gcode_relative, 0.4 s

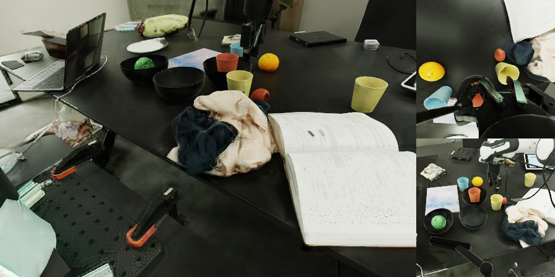R 712 91 122, -10 3 -99, -97 -21 9, 64. Camera 53 -317 378, 60 54 -59, 65 -76 -2

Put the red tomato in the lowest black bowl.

G91 G1 X-5.6 Y-42.1 Z-16.4 A2.6 B4.2 C10.7 S63.6
